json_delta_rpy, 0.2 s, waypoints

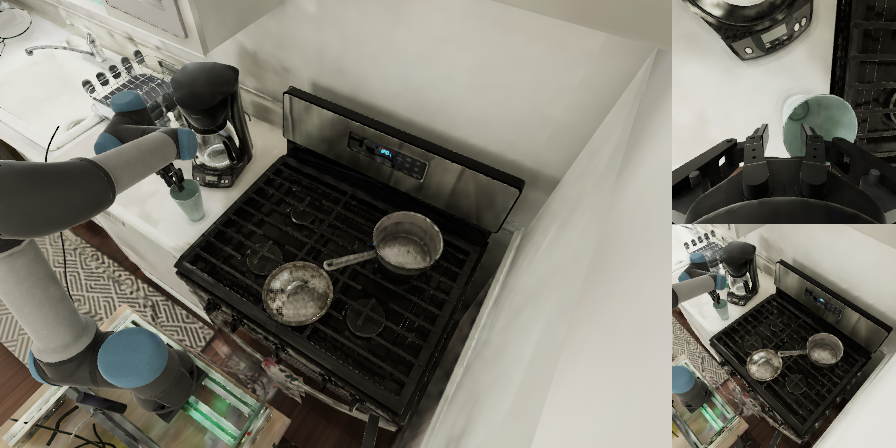R 418 352 129, -1 -13 -99, 0 -99 13, 38. Camera 16 -482 1036, 49 31 -82, 54 -84 1

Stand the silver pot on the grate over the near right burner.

{"arm": {"position": {"x": 5.2, "y": -18.4, "z": 66.6}, "rotation": {"roll": 0.3, "pitch": -0.4, "yaw": 1.0}}}
